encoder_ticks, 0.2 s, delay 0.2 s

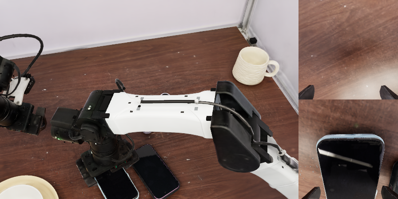R joints 63 140 123 -72 0 43, 220 26 35, 1 2 -100, 33 -94 -1, 82. L joints -26 103 74 -35 -1 -1, 382 214 88, 38 -18 -91, -42 -91 0, 92. Camera -124 2 705, 63 -14 -76, -22 -98 0
2761,3639,3449,1229,2045,2541,82,1747,3224,2885,1645,2040,2034,92

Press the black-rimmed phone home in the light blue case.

2762,3621,3436,1231,2035,2542,42,1747,3224,2885,1645,2040,2034,93
